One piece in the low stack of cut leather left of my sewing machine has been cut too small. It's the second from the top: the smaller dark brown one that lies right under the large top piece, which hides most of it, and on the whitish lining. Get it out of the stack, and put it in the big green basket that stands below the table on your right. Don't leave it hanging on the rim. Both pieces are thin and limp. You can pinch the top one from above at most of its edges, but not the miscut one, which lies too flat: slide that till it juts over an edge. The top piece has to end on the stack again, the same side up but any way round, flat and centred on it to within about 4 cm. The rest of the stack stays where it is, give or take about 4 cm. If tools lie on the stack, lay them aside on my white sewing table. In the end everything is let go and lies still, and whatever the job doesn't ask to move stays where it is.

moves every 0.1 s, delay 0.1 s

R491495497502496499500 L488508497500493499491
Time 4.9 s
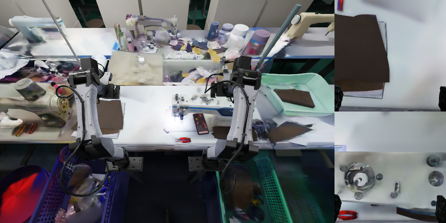C556 R565638368502587549600499498094 L423643370498589545600502500094

R482490494503493497500 L476517494500486498491
R482490494503493497500 L476516494500486498495
R479485490505492497500 L474512493503484499491
R479481487507492496500 L471509494505482500491
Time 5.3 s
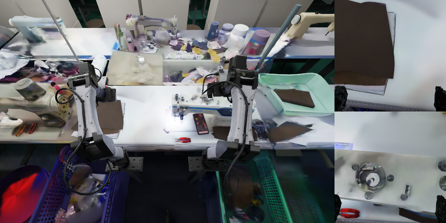C556 R560638368499587549600498505094 L417650369495592540599500511083

R482481487506493496500 L475507493505484500495
R482480486507493496500 L473509494505483500491
R481479486506493495500 L471512494505482500491
R484482487506494496500 L475509494504484500495
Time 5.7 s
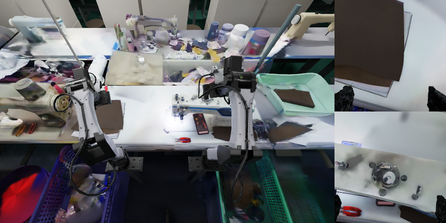C556 R553635366496585553599495515094 L409655366490591539596499527071

R483480486507494496500 L473509494504483500491
R483481485507494496500 L470510495505481500491
R485483487506495497500 L474509494504484500495
R486482487506495497500 L472511494504483500492
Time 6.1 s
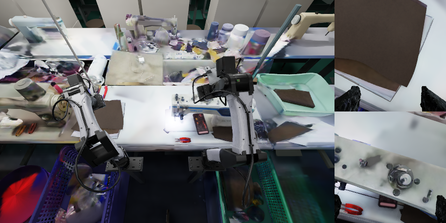C556 R545632364493583556596490526094 L400661364485592537590497544060

R485482486507495496500 L470512495504481501492
R487483487506496497500 L474511495503484500495
R486484486507496498500 L471513495503482500491
R486485487508496498500 L467515495502481500491
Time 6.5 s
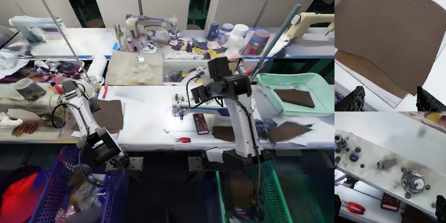C556 R539630362490581558593486535094 L392666361480591535581495559050

R488487488507496498500 L472516496501483500495
R488488490507496498500 L470519495501482499491
R486489492507495498500 L468520495501481499491
R487491493507496499500 L471516494501483500495
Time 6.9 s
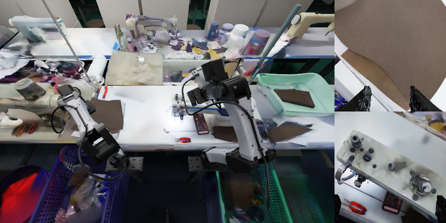C556 R533628358487579560589482543094 L384672359475592532570494572037

R486491494508496500500 L469518494501482499491
R485492495509495500500 L467519494501480499491
R487492497508496501500 L471516494501483500495
R485493498508496501500 L470520493500482499491
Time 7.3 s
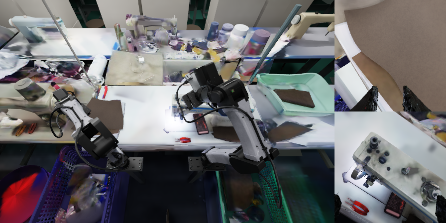C556 R526628355482577561583479551094 L374678357472592527555493583027

R482494498509495501500 L468520493501480499491
R484494498508496501500 L472517494501483500495
R484494499509495502500 L469519492500481500491
R482493500509495502500 L467520492500480500491
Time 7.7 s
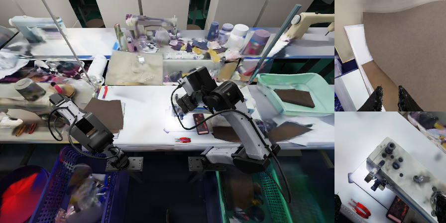C556 R520629353478576561578476558094 L366684355470593522540492591016

R485494499508496502500 L471517492500483500500
R482493499509495502500 L470520492500481500500
R480495499510494502500 L468519493501479501500
R484494500508495502500 L473515494501482501500
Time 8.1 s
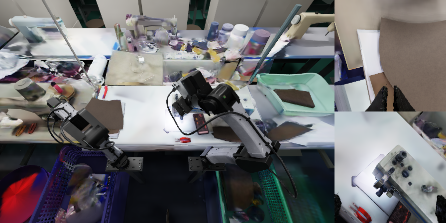C556 R513630352473574562572473564094 L359691352469594516524492597009

R485493500509495503500 L479523494498487497491
R484491501509495503500 L485527495496492495491
R482493499509494502500 L488528496495494493500
R479493498509492502500 L492528496494496493500
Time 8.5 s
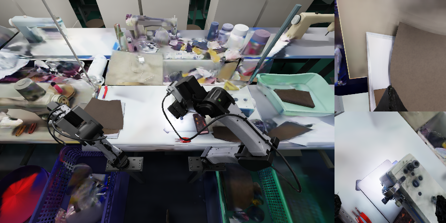C556 R508631350468572562567470568094 L355702350473596509513495599000

R476495499510491501500 L494524497495497495500
R482495500508493502500 L494514498496497497500
R482494500508493502500 L494509498497498498500
R482493501508494502500 L494505499498498499500
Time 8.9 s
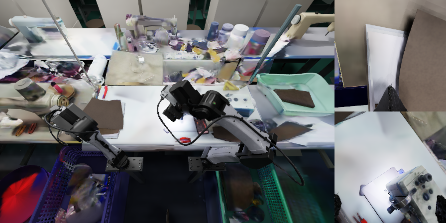C556 R501633348463569562559467573094 L355710349481598503511499599000

R480494499508493502500 L494504499498498499500
R485494501507496502500 L494502499
R487495503507497502500 L494502499
R488495503506497501500 L495501498498498500500
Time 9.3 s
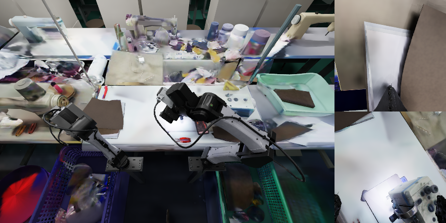C556 R497633346458567561554464576094 L355712349482598502511500599000

R488496502506497501500 L495502498
R488496502506497501500 L495503498
R488496502505497501500 L495504498498498499500
R488496502505497501500 L496505498497498499500
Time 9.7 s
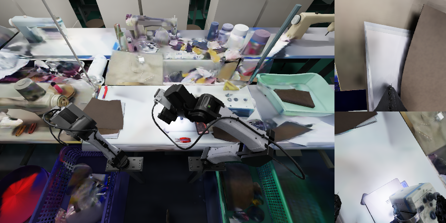C556 R494633346456566561551462578094 L355713349483598502511500599000

R489496503505497501500 L496506498497498499500
R492496503504498502500 L496505498497498499500
R495496503504499502500 L496505497498499499500
R495496502503500502500 L496505497498499499500
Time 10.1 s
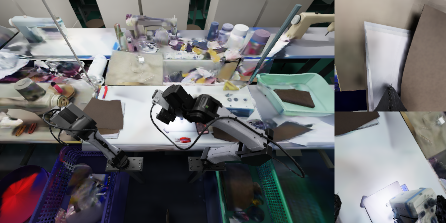C556 R492634346454565561548461578094 L355713349483598502510500599000

R496495502503500502500 L496505497
R496494502503500502500 L496505498498499499500
R498495502503501502500 L496505498
R499497502 L496505498
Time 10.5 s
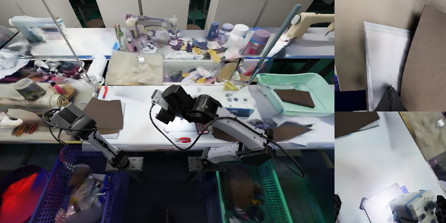C556 R491633346453564561548460578094 L355713349484599501510500599000

R500498501 L496505498
R501498501 L496505498
R501498500 L496505498
L497505498
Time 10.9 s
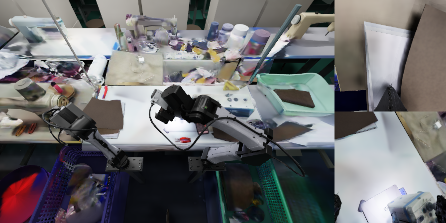C556 R490633347454563563549459577094 L355713349484599501510501599000

L497505498
L497505498
R491511502504495498500 L502505497
R482522504508490496500 L507505497
R482522504507490496500 L507505497
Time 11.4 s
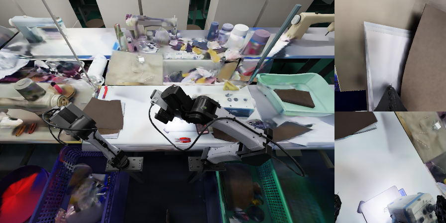C556 R489635347453562563547457577094 L355713349484599501510501599000

R477519505510488497500 L512505496
R472516506512486499500 L517505495
R475514504510487499500 L517505495
R473516504511486499500 L522505494498499498500
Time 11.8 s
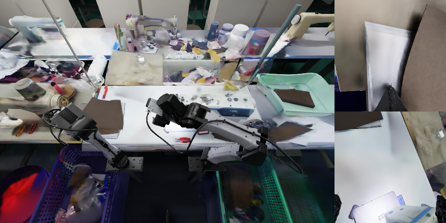C556 R485646349452561563535448577094 L355713349482598502509500600000

R468515504512484500500 L527505494497500497500
R472515502509486500500 L527505493497500496500
R469519503509484498500 L531505494498501495500
R465521503510482498500 L535505493498501493500
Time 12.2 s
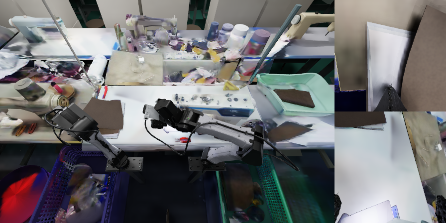C556 R479652351448556564525438574094 L355713349477597501507501600000

R469520502508485499500 L536505493498501492500
R468524502509484498500 L540505492497501491500
R465522503510482498500 L545505492497502490500
R470517502509484499500 L544506492497502489500
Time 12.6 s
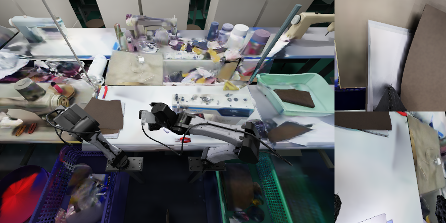C556 R473661352443553562512430571094 L356713349473596501506501600000

R469521502509484498500 L545506491497502489500
R467522503510483499500 L545506490498502489500
R471518503508485499500 L546506490497502488500
R480512501505488500500 L549506490497503487500
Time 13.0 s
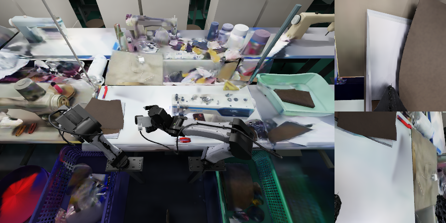C556 R465669353437550559500423564094 L359712349472596501506501600000

R487500499503492502500 L549506490497502487500
R490496498501494503500 L553506489497503487500
R493500498499496502500 L554506489497502487500
R495502498498496502500 L553506488497502487500
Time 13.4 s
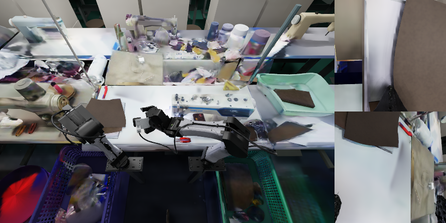C556 R462670354434548558496421561094 L364712349472596501506501600000

R495503498498496501500 L552506487497502487500
R496504498498497501500 L546506487497502487500
R498505500 L541506487497502487500
R500504501 L527495490499502491500
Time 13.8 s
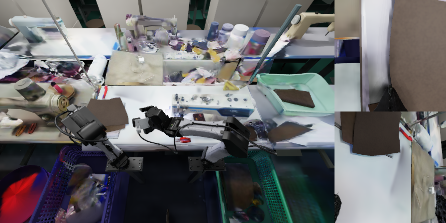C556 R461670353431547556495421561094 L369712349472596502506500600000

R501503501 L516483493502502494500
R501502501 L510476495504503497500
L497466501506501500500
L486459507508499504500
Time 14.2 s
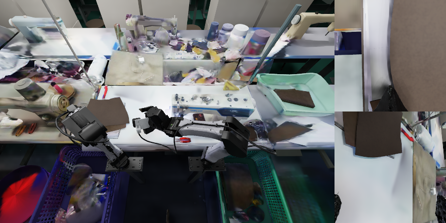C556 R461670353431548555495421562094 L370711348475597503506499600000

L481457510509498505500
L490466507507500504500
L495471505505498502500
L497473505505497501500
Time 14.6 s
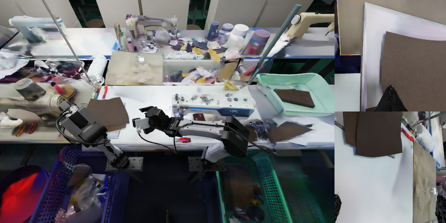C556 R461670353431548555495421562094 L363704351469595507503493600000

L494471507505496502500
L494474506505496501500
L497479503504496500500
L499484501503497499500
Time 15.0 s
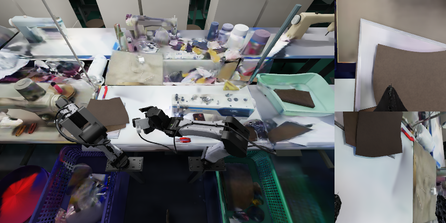C556 R461670353431548555495421562094 L360698354466593510500490599000

L500487500502497499500
L500487501502497499500
L499487502502497499500
L500488501502497499500
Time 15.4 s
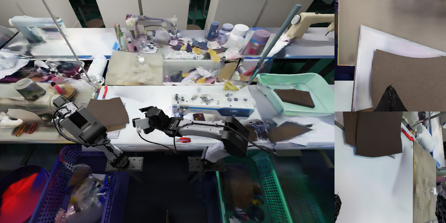C556 R461670353431548555495421562094 L358696354465593511497488599000

L502490499
L504492498
L505492498
L505492498
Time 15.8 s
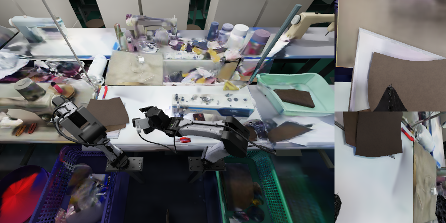C556 R461670353431548555495422562094 L357695355465593511495487599000

L504493498
L503494499
L502494500
L501494501
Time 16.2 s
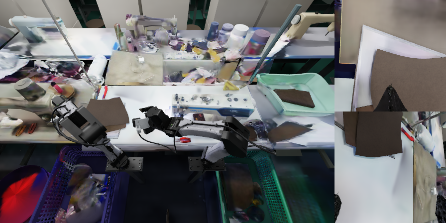C556 R461670353431548555495422562094 L358695354466594509495488599000

L500494502
L500495501
L500495501
L500496501
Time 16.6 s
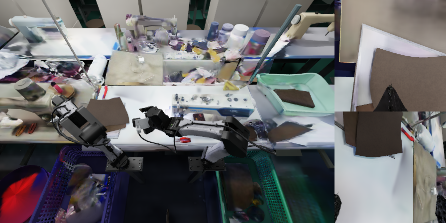C556 R461670353431548555495422562094 L358694354466594510495487599000

hold
hold
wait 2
R489510501506495498500 L499505499499501499515
R477519501512491497500 L497509498498502498515
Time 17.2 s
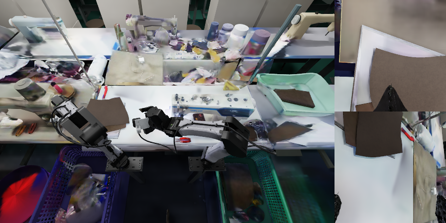C556 R461671353431547555495421562094 L358693354466593511495487599002

R479518501512491497500 L497509498498502498511
R474515499515488497500 L497513498497502497516
R468507500519486500500 L497517498495504496515
R470500499517487502500 L497517499495504496508
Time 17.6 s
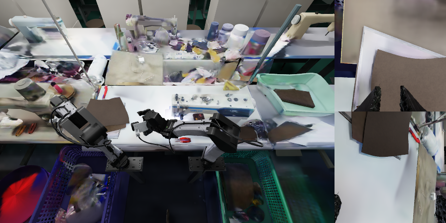C556 R456681355431547555486417554094 L358693353466593511494486599025

R468507495518485500500 L497521498495504496516
R464507493520483500500 L498523498495504496516
R468503492516485501500 L498521498495504496508
R466507492517483500500 L500527498494504494500
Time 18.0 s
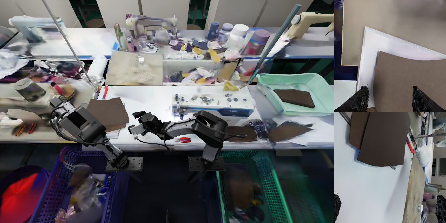C556 R449688357427542554478411541094 L357696353468594509495489599044

R462504493520482501500 L501531497493504493500
R466499493517484502500 L501528498494503494500
R467501494515487502500 L501528498494503493500
R467493496513488505500 L502527498494503493500
